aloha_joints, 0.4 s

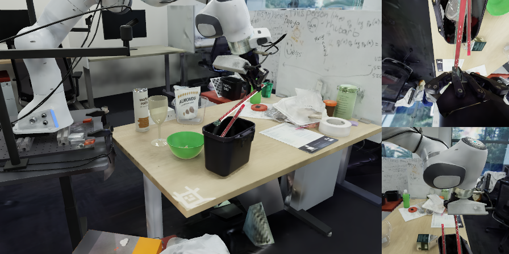R joints -9 46 -33 -76 58 124 -82, 727 -359 288, 45 16 -88, -33 94 0, 11. Camera 189 -1250 561, 29 88 -39, 95 -31 0
[-0.152, 0.805, -0.577, -1.327, 1.010, 2.163, -1.423, 0.12]

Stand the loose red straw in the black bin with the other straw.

[-0.221, 0.814, -0.544, -1.282, 1.038, 2.105, -1.504, 0.12]
